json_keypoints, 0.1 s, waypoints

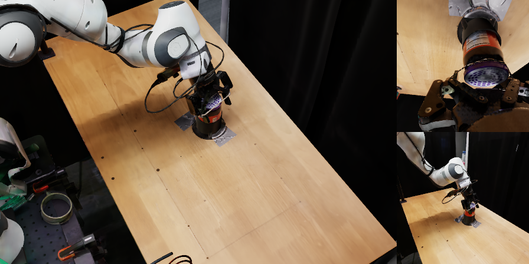R 676 75 105, 17 -47 -86, 94 34 -1, 83. Camera 295 -613 1157, 24 51 -83, 90 -43 -1
{"arm": {"points": [656.2, 131.9, 209.0, 627.9, 57.3, 105.7, 724.5, 92.5, 104.9]}}

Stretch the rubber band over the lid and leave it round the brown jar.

{"arm": {"points": [666.2, 105.3, 216.2, 632.0, 47.7, 104.0, 729.1, 83.2, 103.8]}}
